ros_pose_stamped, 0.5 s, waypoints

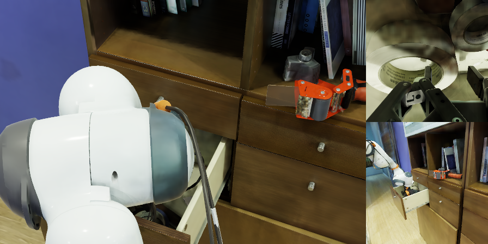R 533 293 75, 8 50 -86, -98 21 3, 49. Camera -158 -144 1062, 68 24 -70, 34 -94 0
pose: {position: {x: 0.5334, y: 0.2927, z: 0.0754}, orientation: {x: -0.603, y: 0.753, z: 0.176, w: 0.197}}
gripper: {position: 0.0485}

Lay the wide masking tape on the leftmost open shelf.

pose: {position: {x: 0.5349, y: 0.2905, z: 0.0640}, orientation: {x: -0.602, y: 0.755, z: 0.163, w: 0.203}}
gripper: {position: 0.0451}
